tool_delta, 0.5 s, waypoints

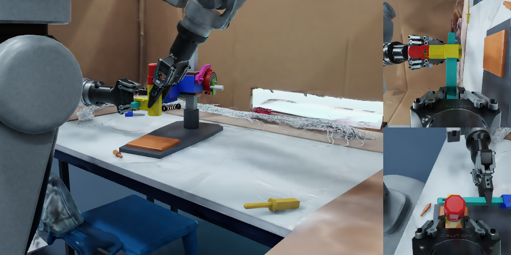R -84 160 887, -47 86 21, 43 2 90, 30. L -82 167 969, 90 1 -43, -1 100 -1, 20. Camera 272, 0 24 97, 100 -1 0

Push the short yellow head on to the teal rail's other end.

R500502499500500500512 L499500500500500500512
